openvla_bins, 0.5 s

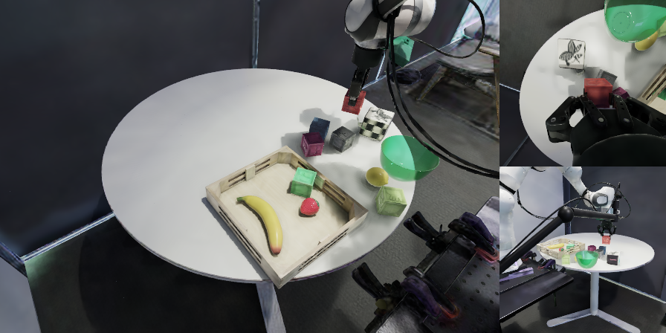R 321 -208 863, 1 70 71, -47 63 -61, 48. Camera 608, 1 -71 -71

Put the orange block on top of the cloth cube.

180 115 139 128 136 136 24
